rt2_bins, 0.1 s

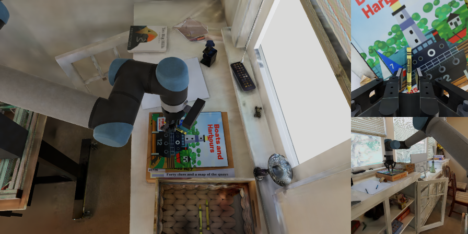R 807 -98 96, 0 0 -100, -56 -83 0, 23. Camera 796 -423 800, 2 45 -89, 100 -6 -1

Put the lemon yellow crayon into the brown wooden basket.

0 128 128 128 128 128 128 188
